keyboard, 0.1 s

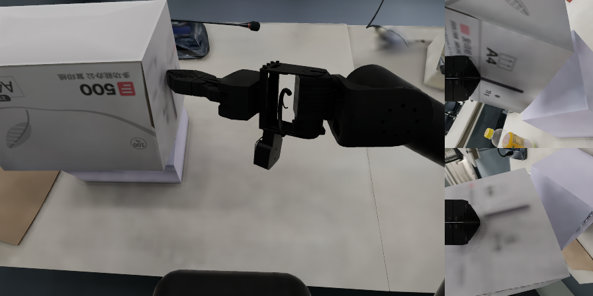R -103 461 300, -84 33 43, -54 -53 -65, 0. L -460 471 290, 63 44 64, -76 53 38, 0. Camera 848, -3 94 34, 100 3 0

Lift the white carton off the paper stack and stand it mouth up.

R> f1 s1 k2 e1 j1 L> a1 r1 k3 q2 l2
